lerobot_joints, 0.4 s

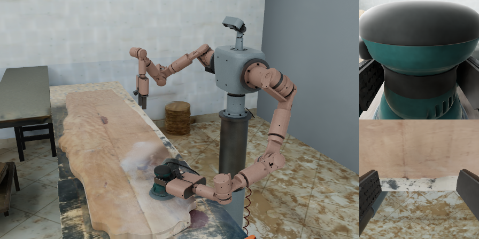R joints -41 58 79 -101 48 138 23, 433 -414 202, 4 1 -100, 1 -100 0, 82. L joints 55 62 -74 -44 -121 70 101, 546 358 116, 49 -87 -8, -87 -49 0, 65. Camera 949 1673 886, -32 -88 -34, -94 34 0
{"right_j1.pos": -41.3, "right_j2.pos": 58.5, "right_j3.pos": 79.0, "right_j4.pos": -101.1, "right_j5.pos": 48.0, "right_j6.pos": 137.8, "right_j7.pos": 22.7, "right_grip.pos": 100, "left_j1.pos": 54.6, "left_j2.pos": 62.4, "left_j3.pos": -74.5, "left_j4.pos": -43.8, "left_j5.pos": -121.0, "left_j6.pos": 69.9, "left_j7.pos": 100.8, "left_grip.pos": 79}

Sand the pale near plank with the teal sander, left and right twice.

{"right_j1.pos": -41.3, "right_j2.pos": 58.5, "right_j3.pos": 79.0, "right_j4.pos": -101.1, "right_j5.pos": 48.0, "right_j6.pos": 137.8, "right_j7.pos": 22.7, "right_grip.pos": 100, "left_j1.pos": 55.9, "left_j2.pos": 60.8, "left_j3.pos": -75.7, "left_j4.pos": -44.2, "left_j5.pos": -121.4, "left_j6.pos": 67.9, "left_j7.pos": 100.6, "left_grip.pos": 29}
